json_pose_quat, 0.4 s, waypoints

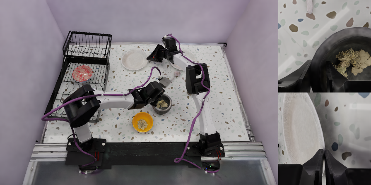R 582 -10 31, 50 68 -54, 5 -64 -76, 5. L 257 -56 82, 59 -48 -65, -63 -77 -1, 19. Camera -195 32 942, 49 1 -87, 4 -100 1
{"right": {"position": [0.582, -0.010, 0.031], "rotation": [0.413, -0.872, 0.090, -0.246], "gripper": 0.005}, "left": {"position": [0.257, -0.056, 0.082], "rotation": [0.140, 0.854, -0.307, 0.397], "gripper": 0.019}}

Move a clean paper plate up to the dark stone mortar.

{"right": {"position": [0.572, -0.015, 0.064], "rotation": [0.469, -0.845, 0.109, -0.233], "gripper": 0.000}, "left": {"position": [0.256, -0.058, 0.082], "rotation": [0.140, 0.854, -0.308, 0.395], "gripper": 0.000}}
